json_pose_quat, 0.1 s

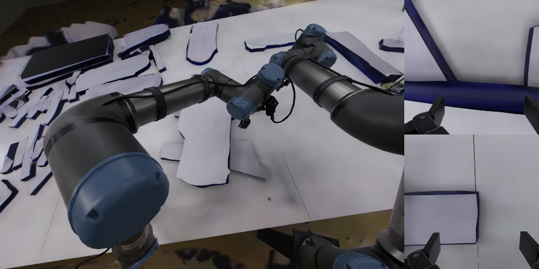R 752 -183 106, -9 28 -96, 30 -91 -29, 88. L 513 -36 135, 13 18 -97, -99 -8 -14, 88. Camera 77 4 747, 45 19 -87, 21 -97 -10
{"right": {"position": [0.752, -0.183, 0.106], "rotation": [0.147, -0.976, -0.156, 0.024], "gripper": 0.088}, "left": {"position": [0.513, -0.036, 0.135], "rotation": [0.112, -0.733, 0.671, 0.014], "gripper": 0.088}}

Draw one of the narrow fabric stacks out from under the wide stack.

{"right": {"rotation": [0.146, -0.976, -0.157, 0.024], "gripper": 0.084}, "left": {"position": [0.513, -0.036, 0.134], "gripper": 0.083}}
